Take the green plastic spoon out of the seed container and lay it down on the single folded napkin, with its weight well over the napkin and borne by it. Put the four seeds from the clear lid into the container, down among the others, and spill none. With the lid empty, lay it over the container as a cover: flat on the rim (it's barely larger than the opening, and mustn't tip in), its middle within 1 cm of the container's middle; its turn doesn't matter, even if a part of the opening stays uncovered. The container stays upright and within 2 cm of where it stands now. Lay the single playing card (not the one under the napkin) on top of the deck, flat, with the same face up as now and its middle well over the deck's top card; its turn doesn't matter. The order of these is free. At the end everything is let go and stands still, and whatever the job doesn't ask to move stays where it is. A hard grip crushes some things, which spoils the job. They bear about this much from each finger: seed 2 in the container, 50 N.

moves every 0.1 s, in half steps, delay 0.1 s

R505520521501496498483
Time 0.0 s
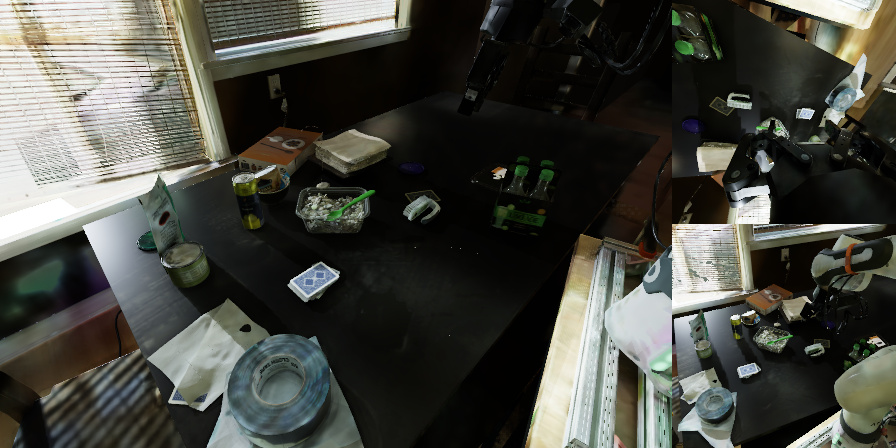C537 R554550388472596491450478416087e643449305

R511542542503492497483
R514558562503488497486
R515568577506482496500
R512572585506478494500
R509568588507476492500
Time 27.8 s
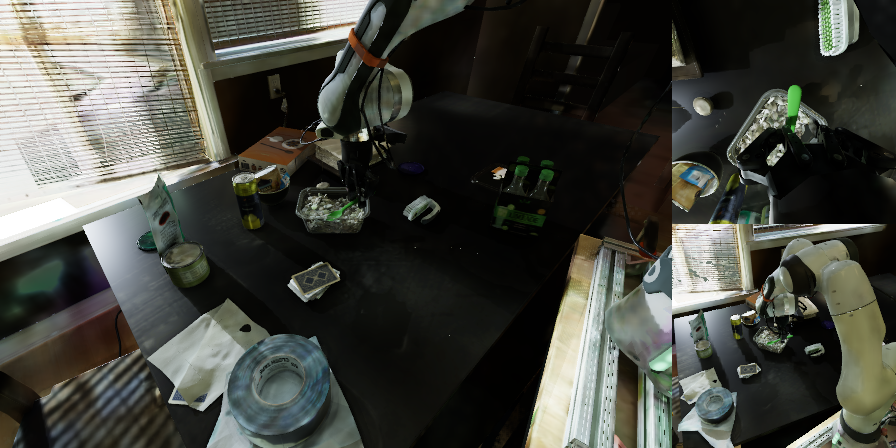C537 R512616425502600497553497416032e563474355

R486518521505500504463
R486518521505500504472
R486518521505500504481
R488516517506500502483
R492516512504500501483
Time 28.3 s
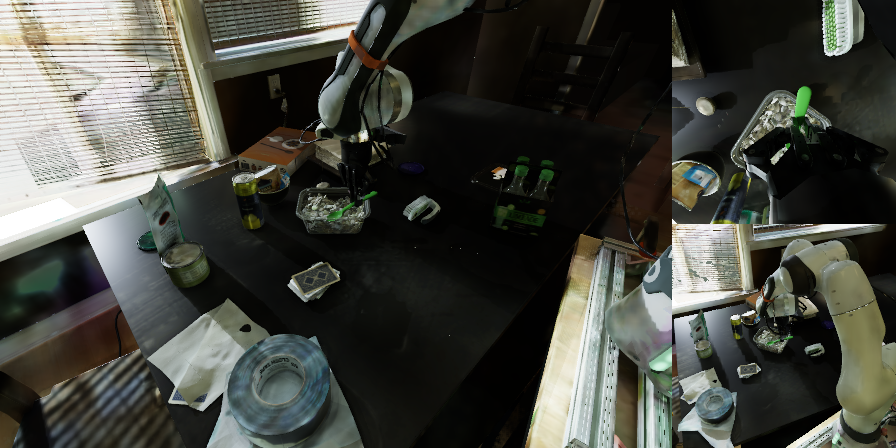C537 R511616427500600499554499416016e563474356

R497514508502500501483
R501514503
R502514501
R502514501
R502514501
R507508505
R512504508
R521494514
R528484516
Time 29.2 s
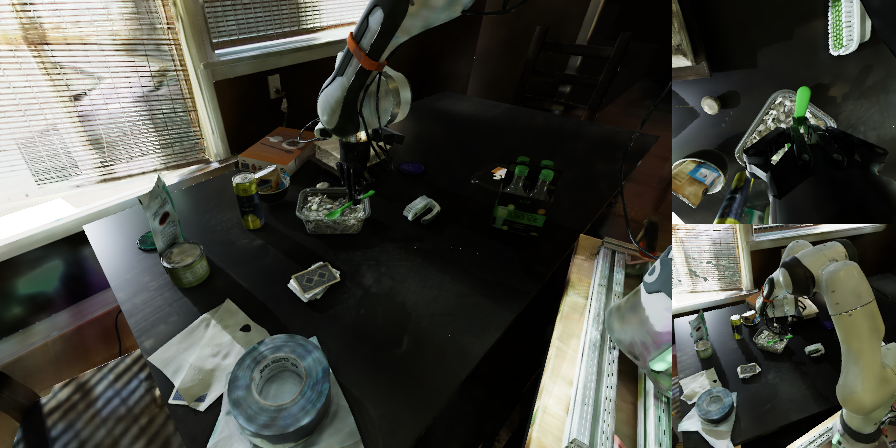C537 R511616429499600500554500416016e563474356

R531458515
R528432510
R507420481
R486416449
R482426430
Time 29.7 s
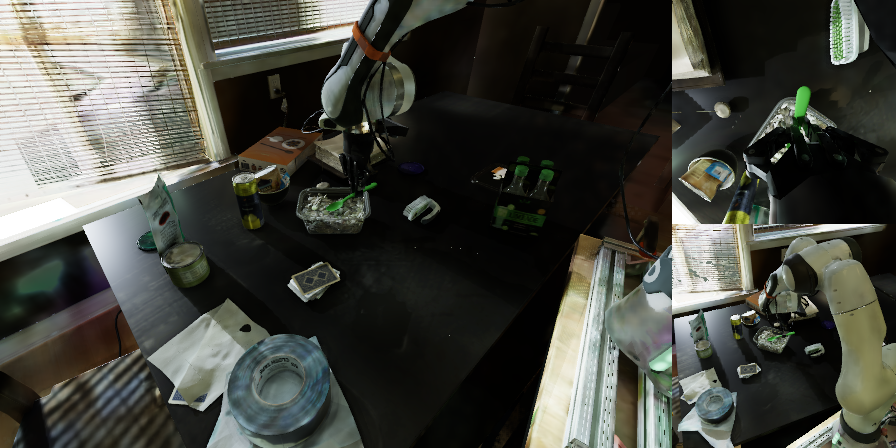C537 R510610432497600501554502416016e565472356

R476448411498502495490
R475468402496506494490
R474482400495508496490
R489484424497508497490
R486486425499510497490
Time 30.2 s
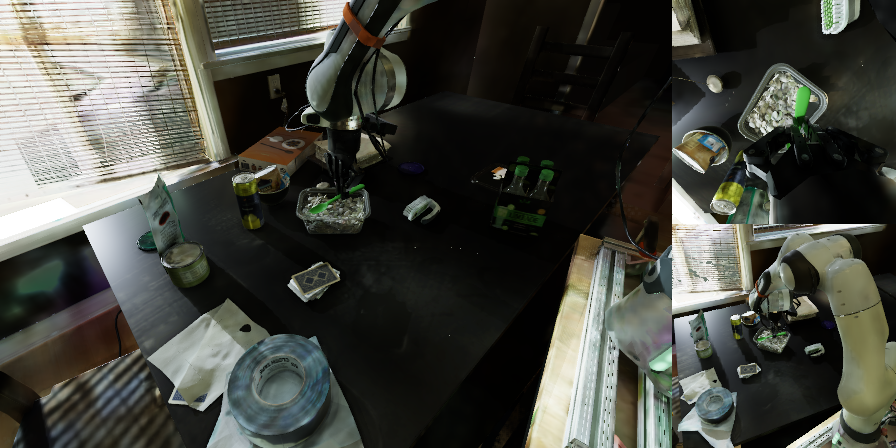C537 R501607418496600499553501415016e564469350

R480486425498512499490
R469486415499512504490
R478484431499510502490
R475486427499512504490
R472486424499512504490
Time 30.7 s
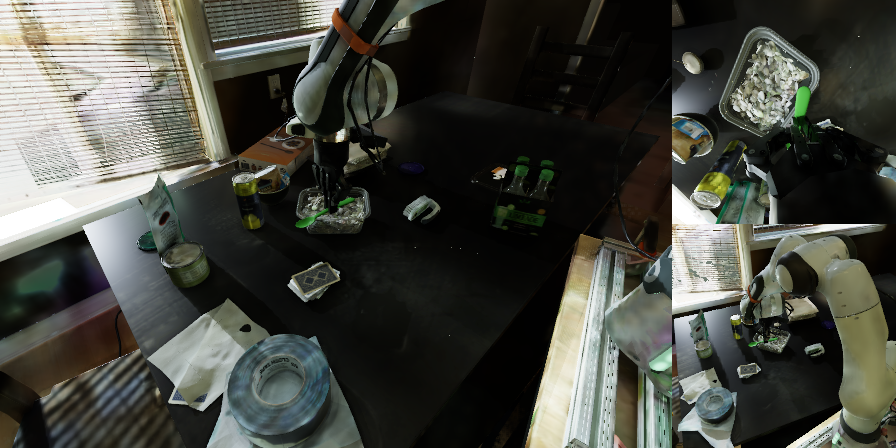C537 R493609406495600497549500413016e562469346

R464488415498514506490
R476486430499512504490
R475488427499512504490
R473488427499512504490
R465492418498514506490
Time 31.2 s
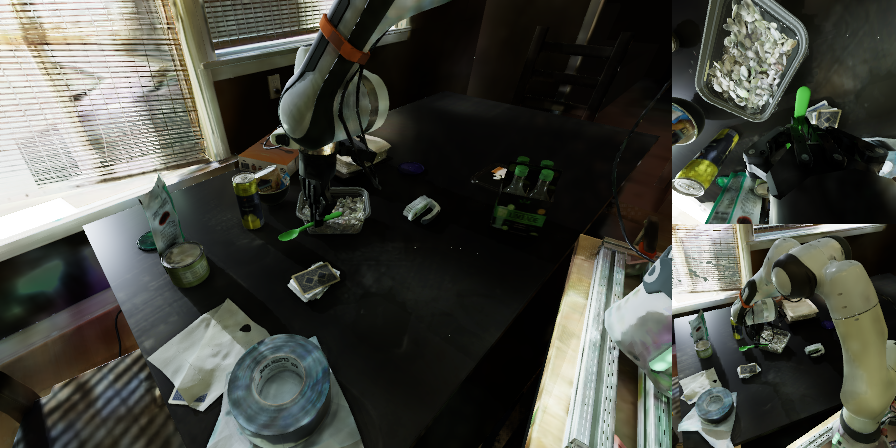C537 R484610394491600496545501410016e561469343

R477490434499512504490
R473492431499512504490
R470494430499512504490
R462498421499512504490
R475498438499510502490
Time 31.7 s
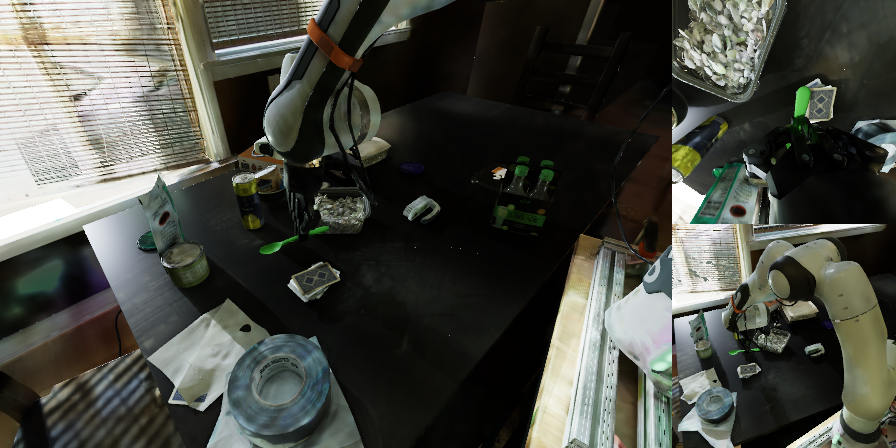C537 R477610384487599495540500409016e559469340

R472502435499510502490
R466504433501512504490
R458504426501514504490
R469502443499512502490
R464502439499512502490
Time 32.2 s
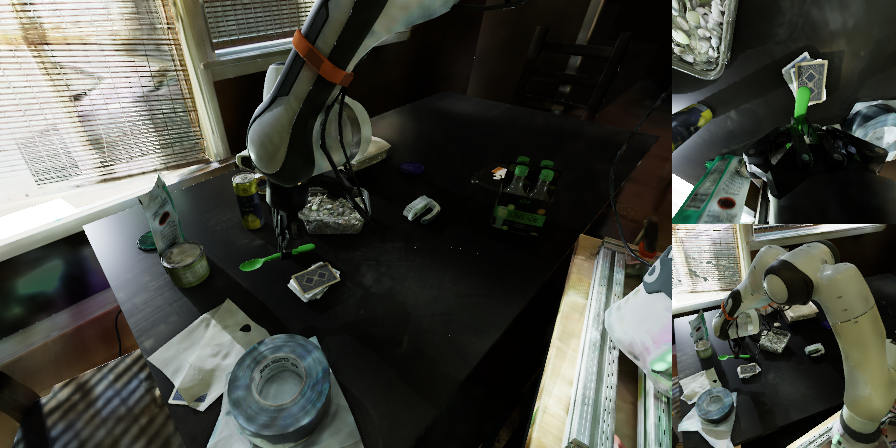C537 R469612370484599494536500407016e556470335

R459502437499512504490
R449504429498512506490
R458504445499510504490
R457504442501510504490
R452506438501512504490
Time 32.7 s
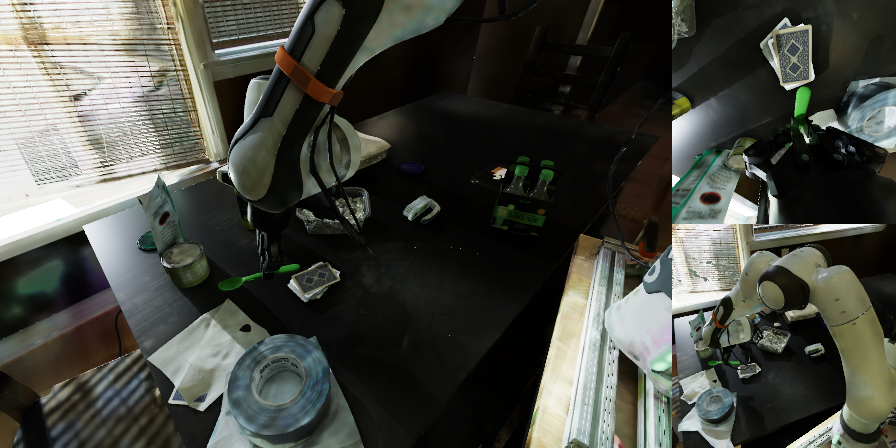C537 R462613360481598494532500405016e554472332

R446506430498514506490
R441508422498514506490
R439512419498512506490
R447510433499512504490
R449520435501512504490
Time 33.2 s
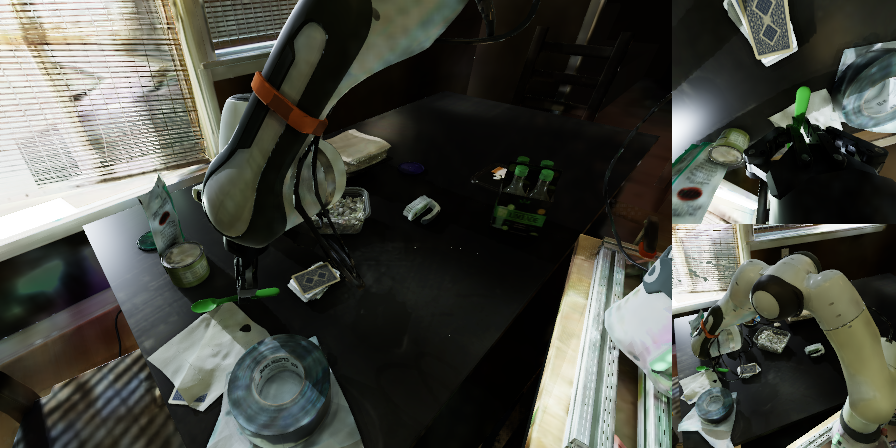C537 R452616346477597493526499403016e549477327

R451526440501510504490
R461524454501508504490
R468532463499506502490
R475534474
R478534479
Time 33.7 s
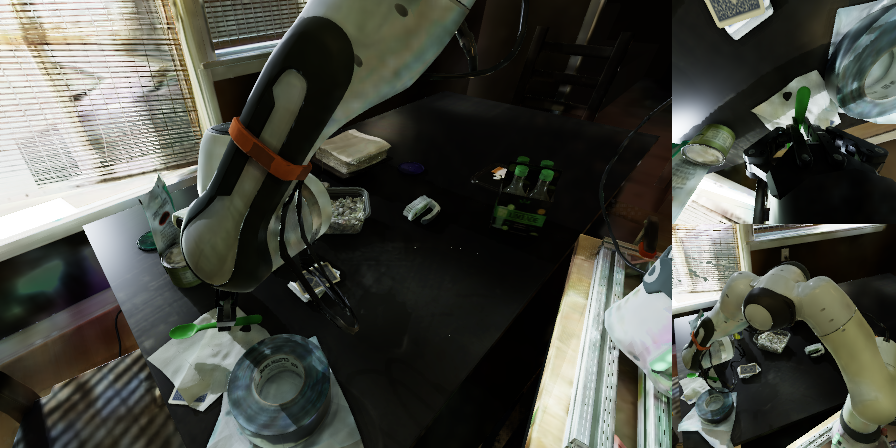C537 R447621339475597493524499403016e545482324

R482530485
R486526486
R489520490
R491516490
R493508491
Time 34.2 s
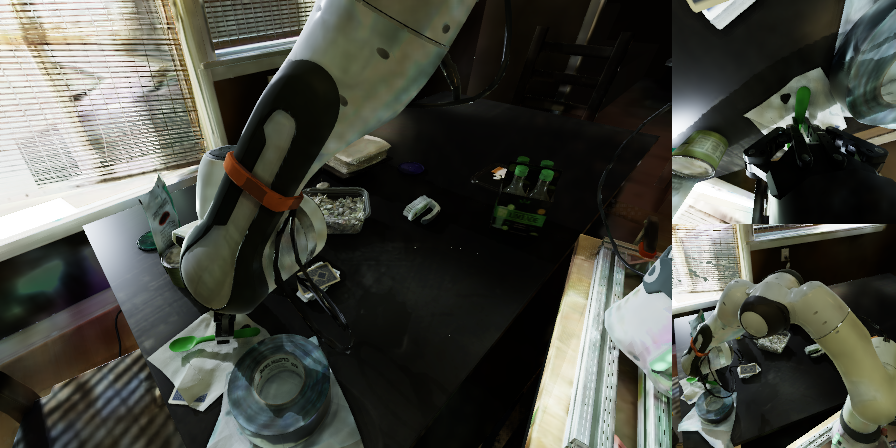C537 R446628338475597493523499403016e543487324

R493508491
R494508492
R494508492
R494506492
R496504492
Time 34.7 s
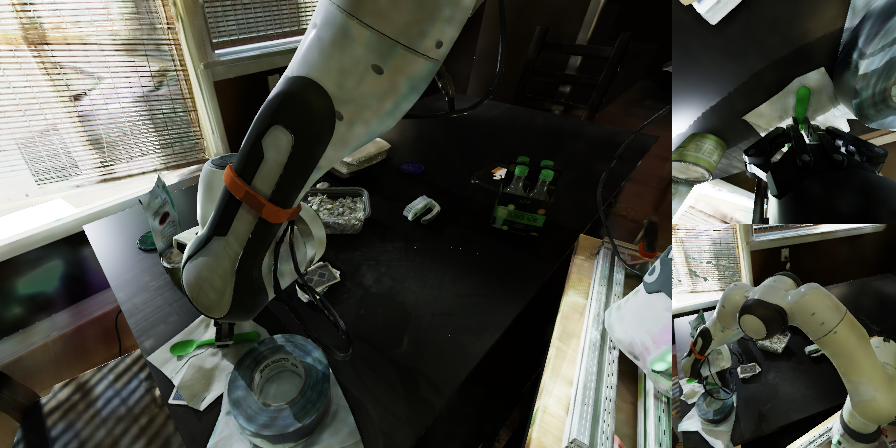C537 R445629338475597494523500403016e542489324

R499504491
R501502492
R501502492
R501502492
R501502492
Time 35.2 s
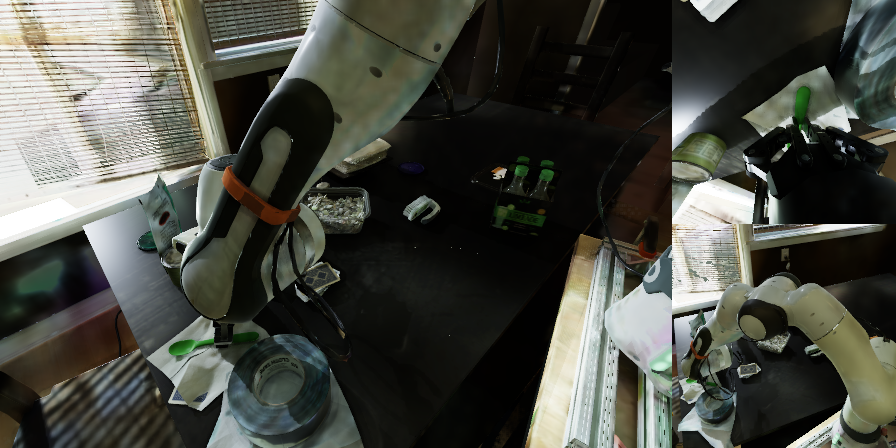C537 R445630338474596494522499403016e541489324

R503502492
R502502494
R501502496
hold
hold
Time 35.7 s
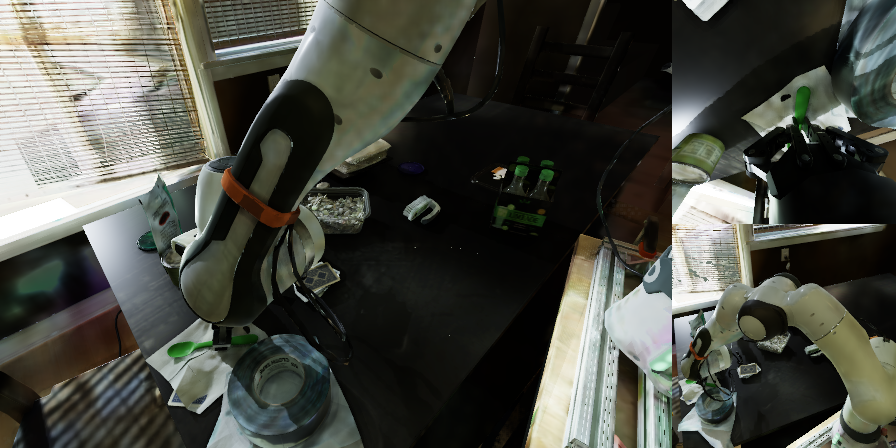C537 R444630336475596493522499402016e541489323

R503500503
R502500505
R502500505
R502500505
R502500505
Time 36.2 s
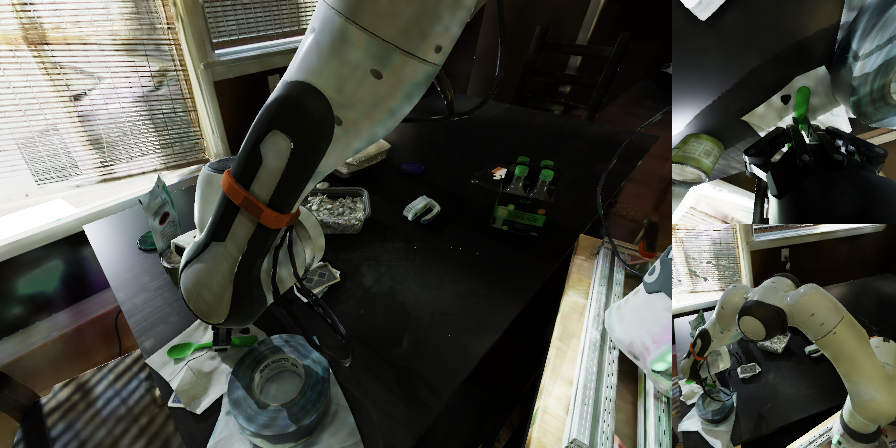C537 R444630336475596493522499402016e541489323

R502500505
R503500503
hold
hold
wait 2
R502500501500500500524
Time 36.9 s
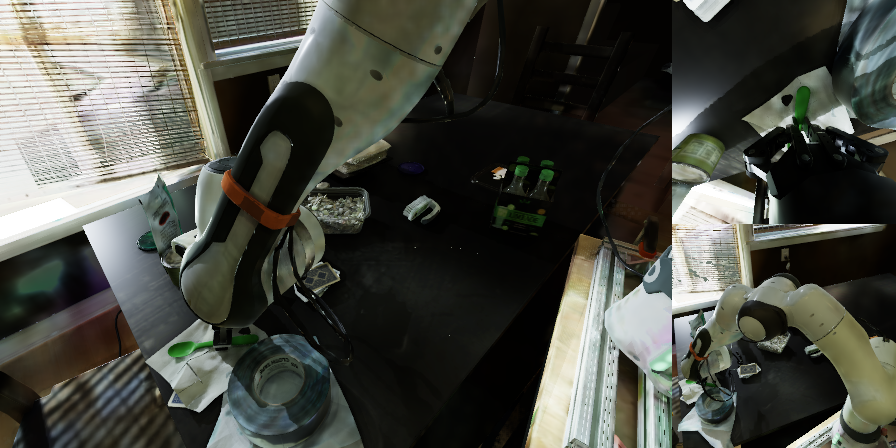C537 R445630337475597494522499402016e541489323

R502500501500500500524
R502500501500500500523
R501498498500500500516
R499498496500500500507
R499496496
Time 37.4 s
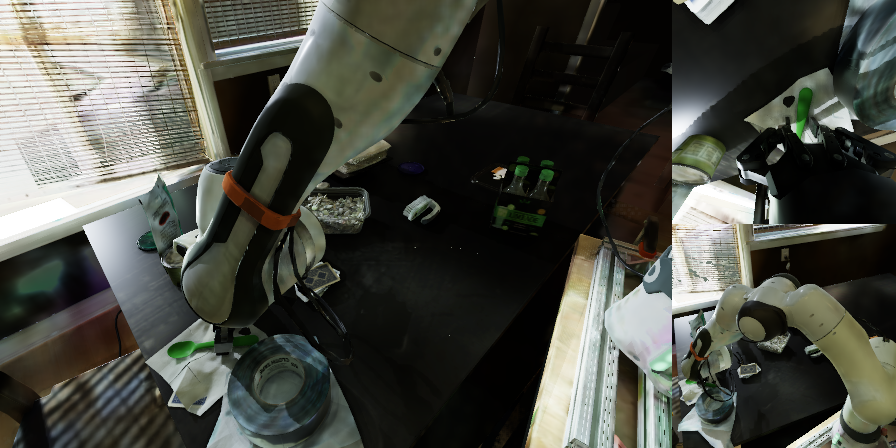C537 R445630337475597494522500402040e541489323

R499496496
R499496497
R499496497
R500496500
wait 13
R505484504
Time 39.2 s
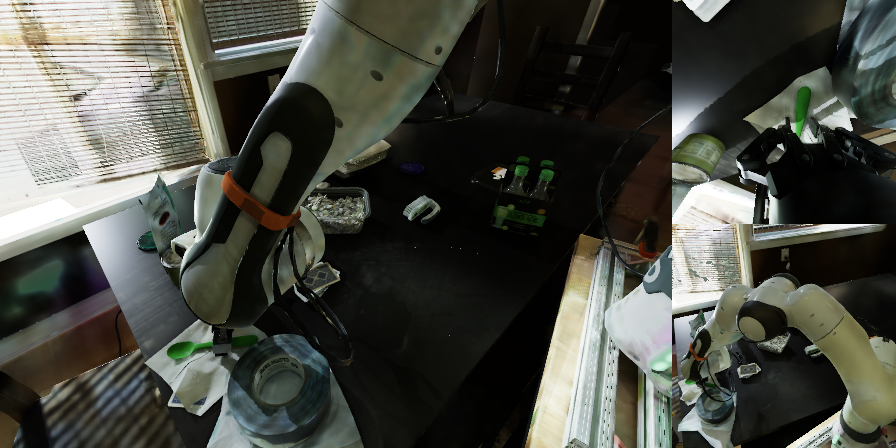C537 R444629337475597494521500402040e542488323

R509470505
R530460523500504500500
R552456540499508497500
R552466538499506497500
R562474545497516497488
R569480550497524497488
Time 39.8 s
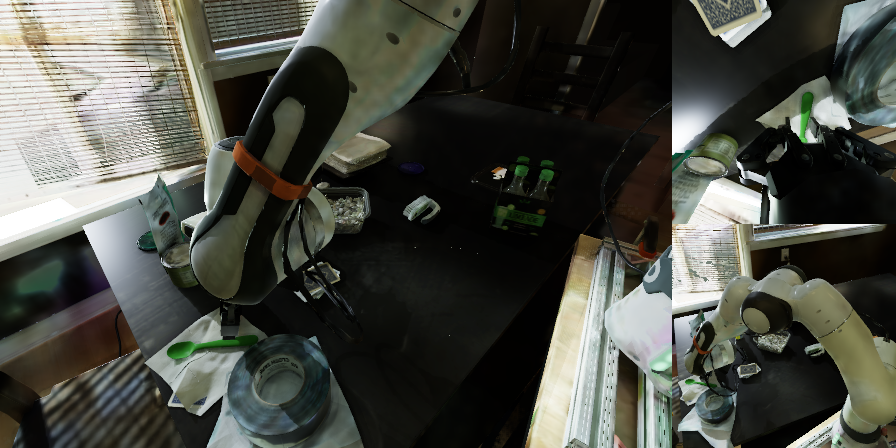C537 R451623344476597496516500401032e546482325

R573484551496530499491
R576484556496534499500
R577484557494538498500
R577482557494538498500
R576482556494538500500
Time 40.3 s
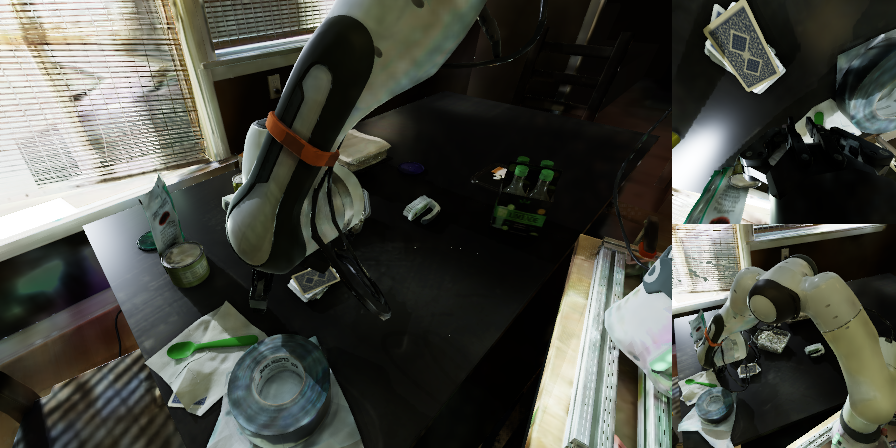C537 R465622355478598499495498400027e550476328

R575480558496538501500
R573482558496538501500
R575482558496538501500
R573482558496538501500
R571482557496538501500
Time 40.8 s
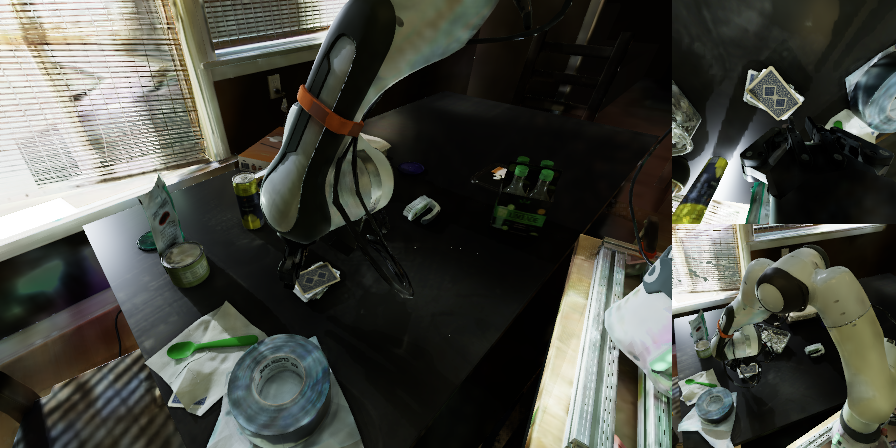C537 R479620367480598501472496404027e555470331

R571482557496538499500
R570482559496538499500
R569484556496538501500
R569486556496538501500
R570486559496538501500
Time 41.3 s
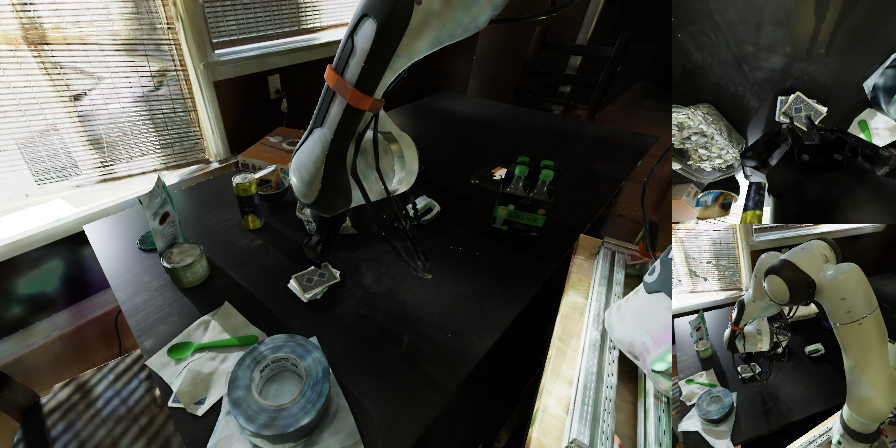C537 R493618379483598504451495413027e560467334

R568486560496538501500
R568488560496538501500
R569488558494538500500
R565490557494538500500
R565492555494538500500
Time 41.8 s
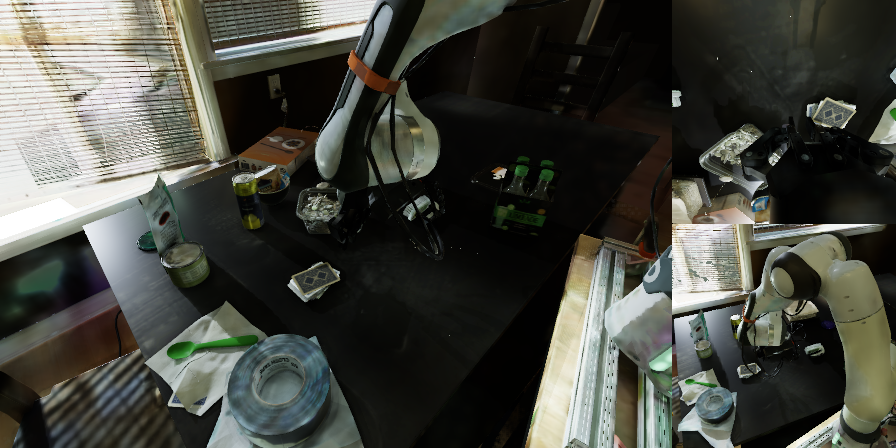C537 R507617392486599507432495427027e563464337

R565494555494538500500
R564494552492536499500
R564494552491538501500
R564494554491538501500
R562494554491538501500
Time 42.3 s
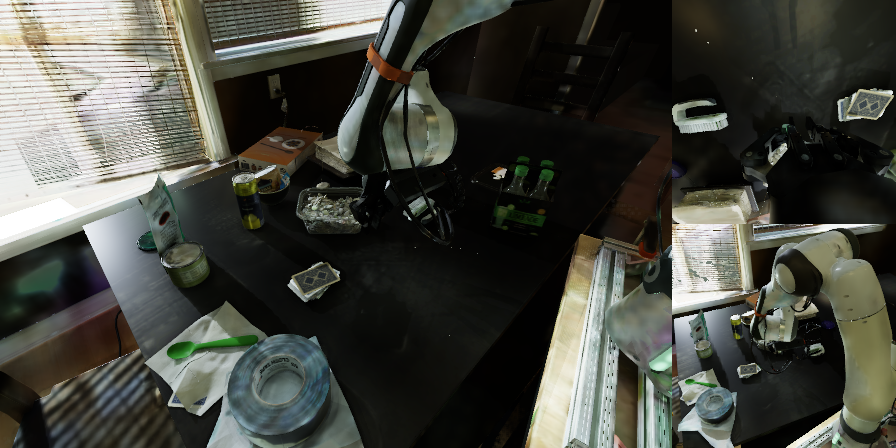C537 R520617402490599508418496443027e565463340

R561494555491536501500
R559494555491538501500
R558494557493536502500
R558496557493538502500
R558498559493538502500
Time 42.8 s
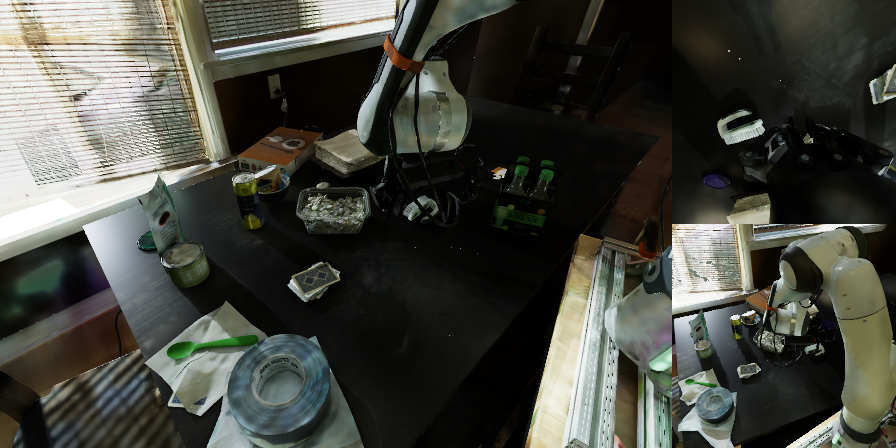C537 R534616413493599508407497464027e568463344

R557500560493536502500
R556500562493536502500
R554502568494536500500
R551504571494536500500
R552506576494536500500
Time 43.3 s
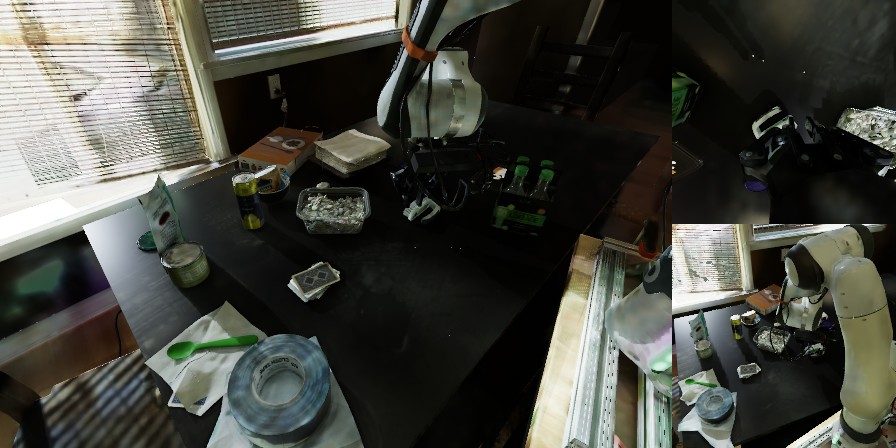C537 R549615423496600506401497487027e570463348

R553510578494536498500
R555512579496536499500
R556514581497536497500
R556514581495536496500
R554514583494534498500
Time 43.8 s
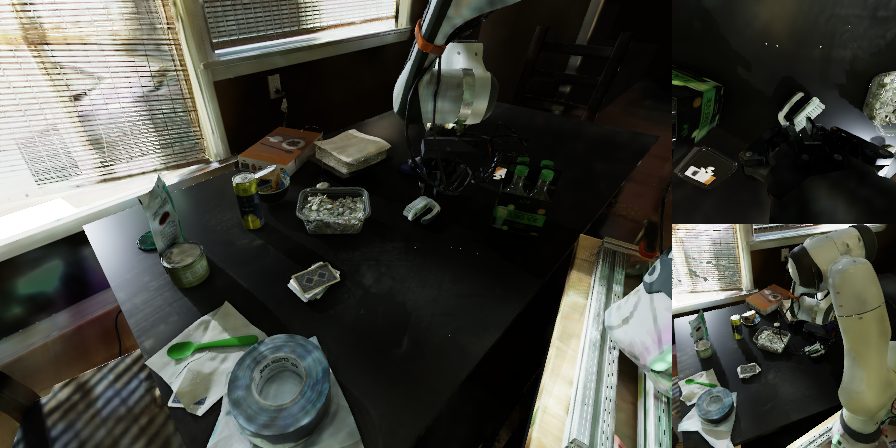C537 R562614434499600504401498511027e571465353

R555514585494534498500
R557516586495534496500
R557516584495534496500
R557518584495534496500
R559518585495534496500
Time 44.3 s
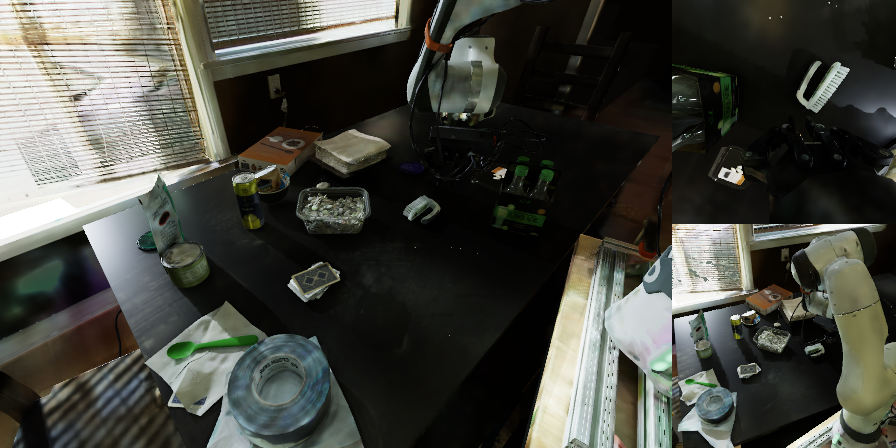C537 R576615446501600502406500534027e571470360

R557518584495532496500
R559518586495532496500
R559520586495532496500
R559520586495532496500
R559522585495532496500
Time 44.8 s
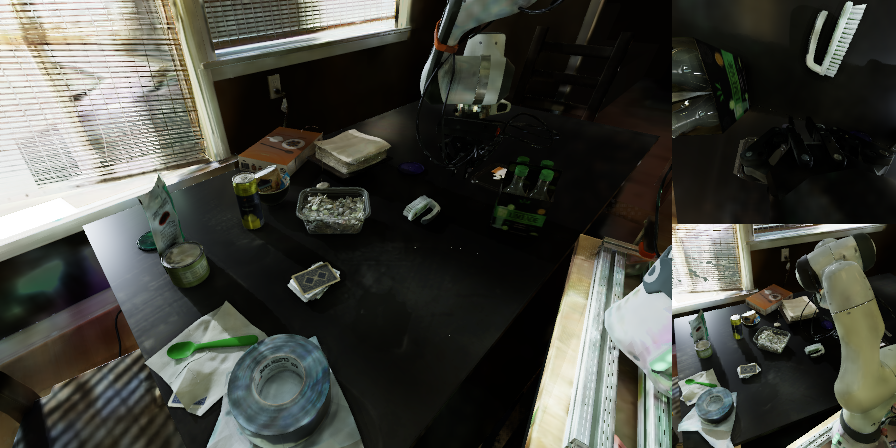C537 R589615457503600499417503555027e572476368

R561522585493532495500
R559522585493532495500
R559522586495528496500
R560522587495526496500
R559524585495524496500
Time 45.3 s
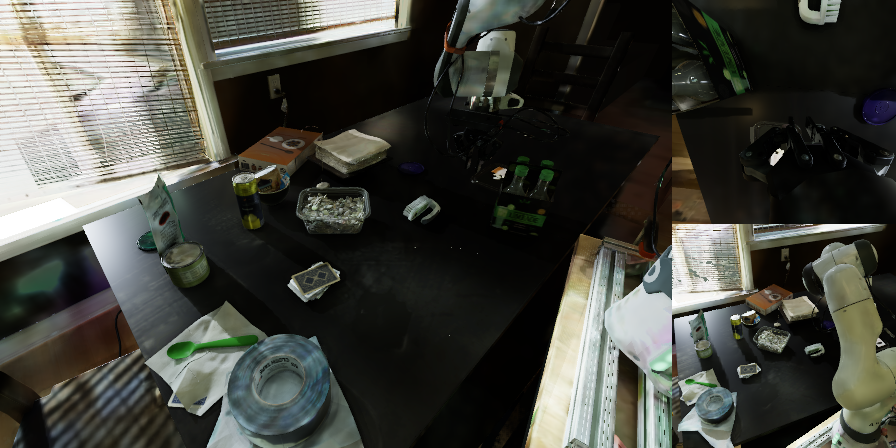C537 R603616469504600496431505572027e576484376

R561526585495514496500
R559528585494506498500
R553530578
R532530560
R520536552
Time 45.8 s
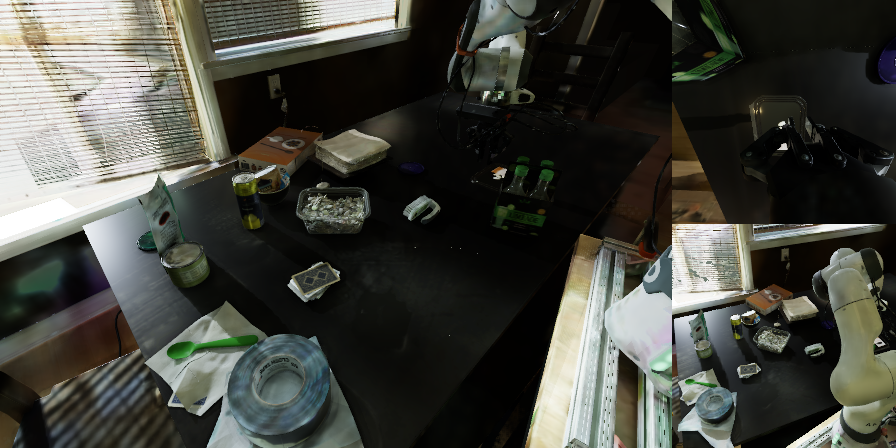C537 R616617481505600495438507578027e581492384

R509540546497494501500
R504542542497494501500
R504542537497494501500
R499538532497494503500
R493536527497494503500
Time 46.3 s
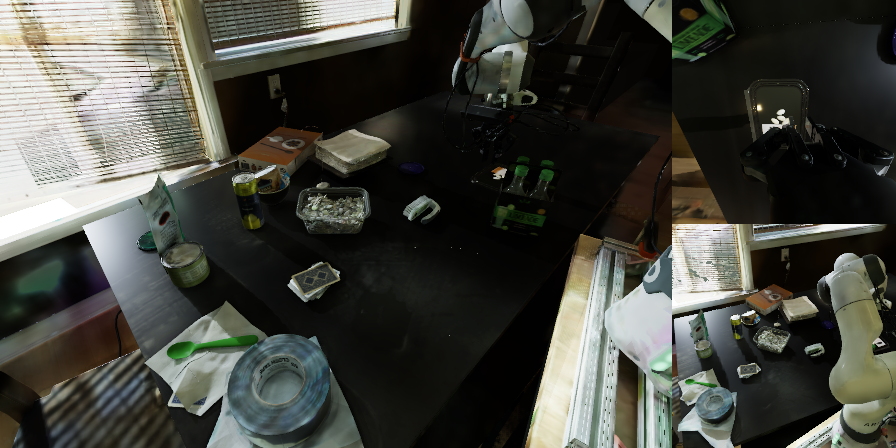C537 R622621486507600495438508578027e585498388

R488536521496494505500
R483538517496494505500
R482540515496496505500
R482540515496496505500
R482536515498496506500
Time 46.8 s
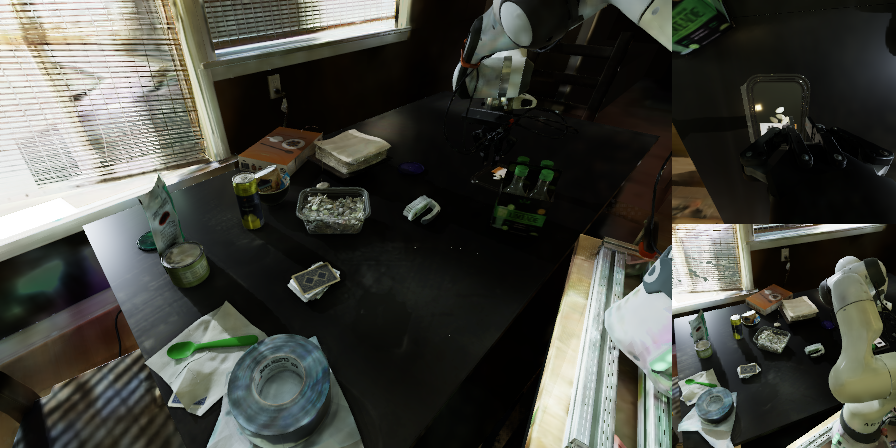C537 R622624486507600495438509578027e586500390

R482530515498496506500
R482524515498496506500
R479522516498496506500
R479520516498496506500
R480522514498496506500
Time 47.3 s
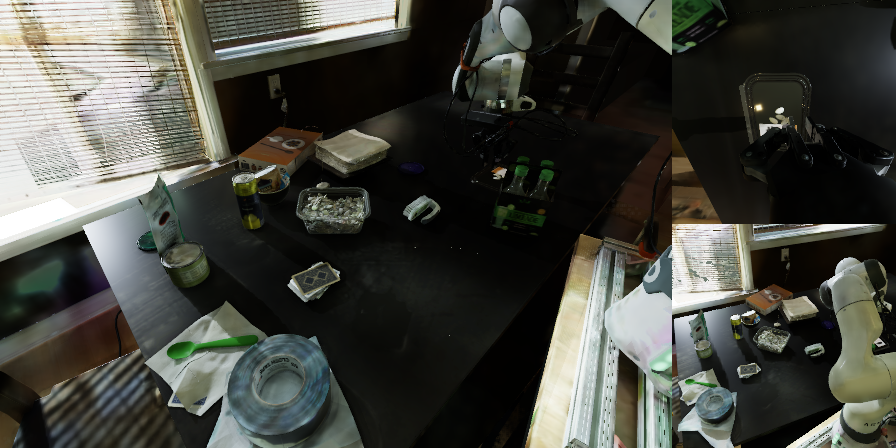C537 R622625487507600494437509577027e586502391

R483520511
R490514509
R493506508
R496500505
R497496503
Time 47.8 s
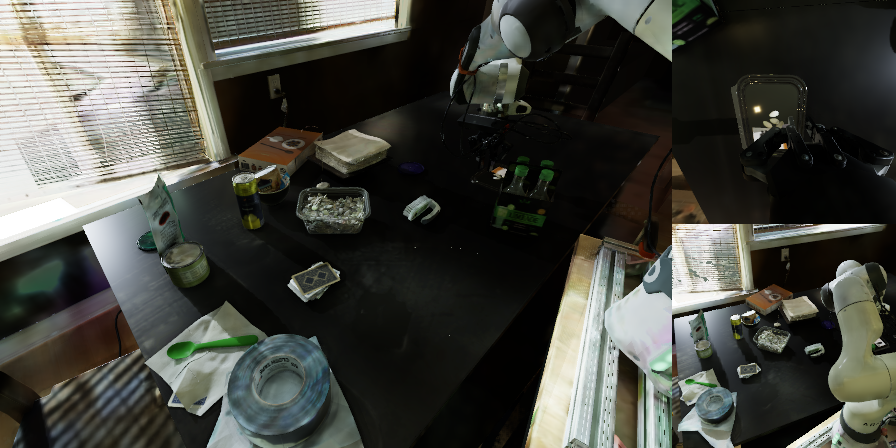C537 R620628488505600493436509576027e587505392

R498496499
R499496497
R499498496
R499498496
R499498496
R499498496
R499498496
R499498496
R499498496
R499498496
R499498496
R499498496
R499496497
R499496497
R498496499
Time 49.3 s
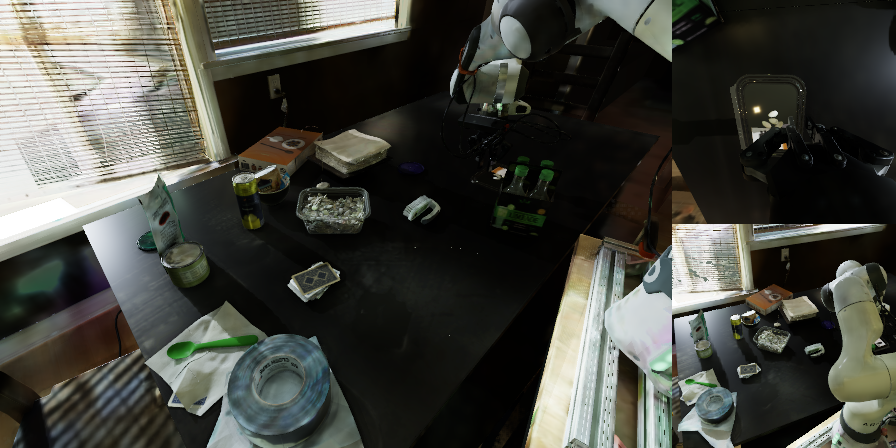C537 R620628488505600493436508576027e587505392

R498496499
hold
hold
hold
hold
hold
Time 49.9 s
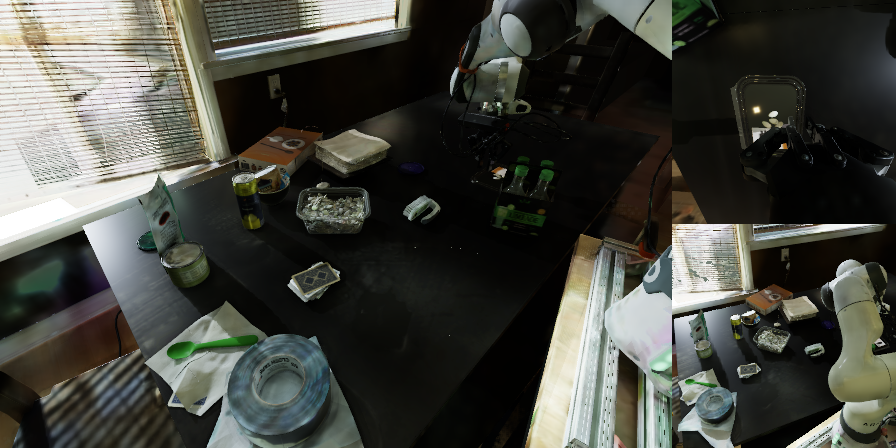C537 R620627488505600493436508576027e587504392

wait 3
R507506505
R508510507
R511516510
R513518511
R513522511
R511528510
R509528512
R506528513
R505526517
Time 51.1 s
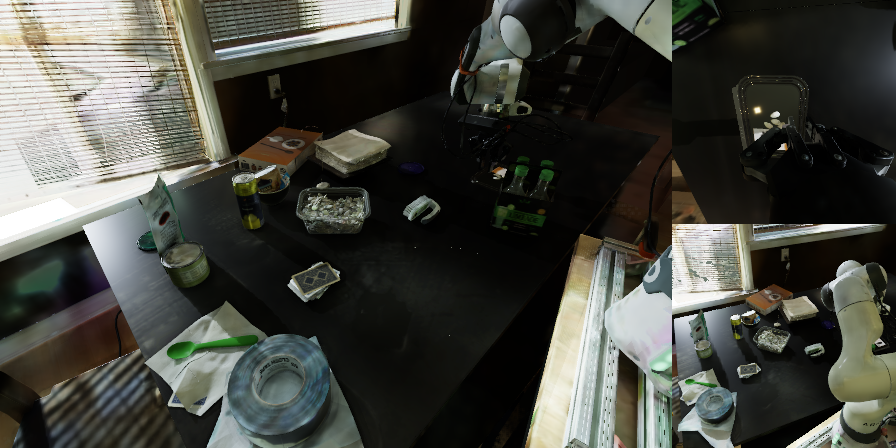C537 R621629487505600493436509577027e588505392

R504522518
R504520518
R503518520
R502518520
R502516518
R503514516
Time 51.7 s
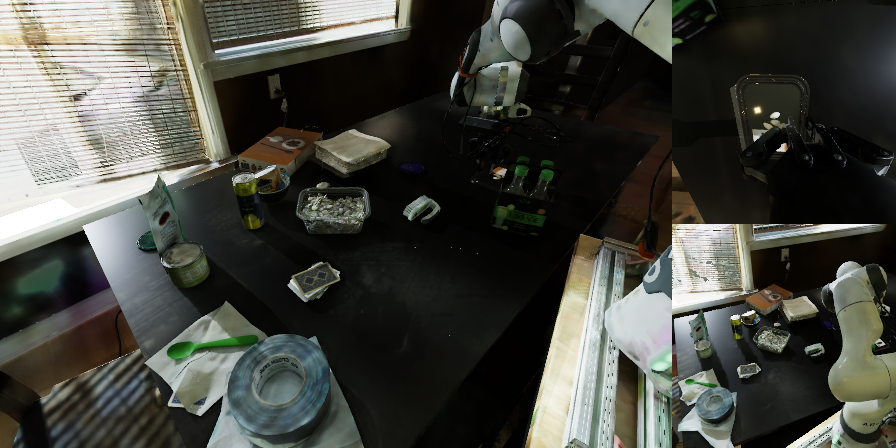C537 R621631488505600493436508576027e588506392

R503508510
R500504506
R499504502
R498504499
R499504497
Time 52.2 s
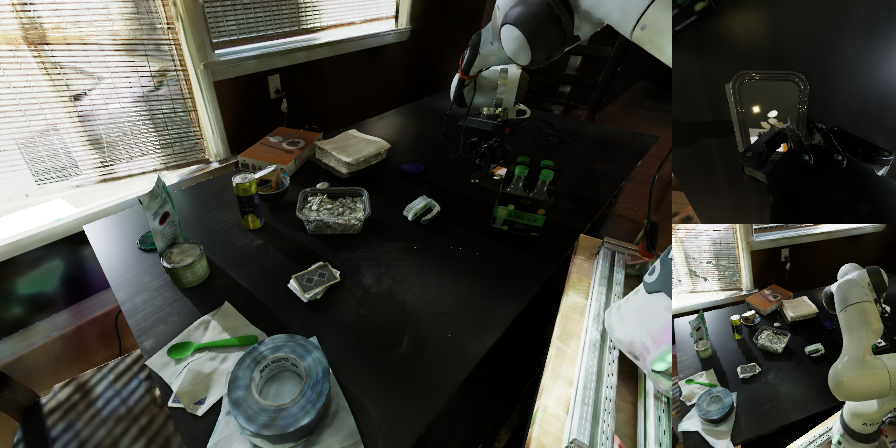C537 R621631490505600494436508576027e589507393

R499504497
R499504497
R499504497
R507502487
R514502479
R523502470
R533502461
R545500446500502500500
R554500432
R563502416496504499500
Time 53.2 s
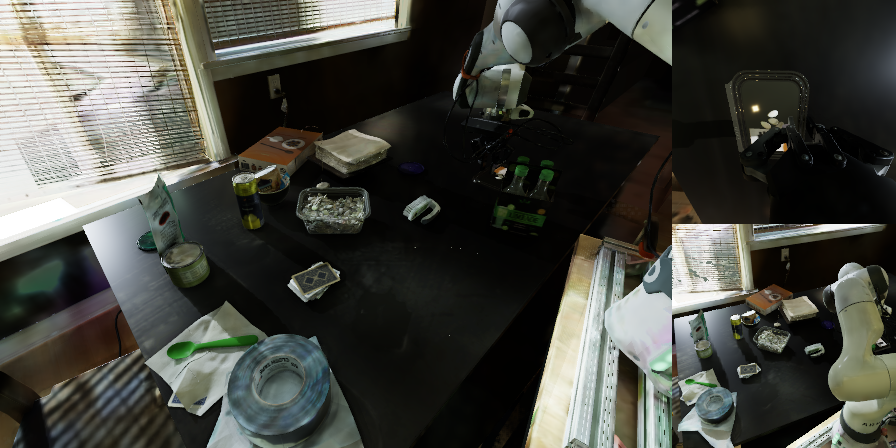C537 R625631488505600496436506577027e589506393

R567504405496506499500
R571504396496508501500
R574506386496508501500
R559504400494506500500e503452484
R572504381494508500500
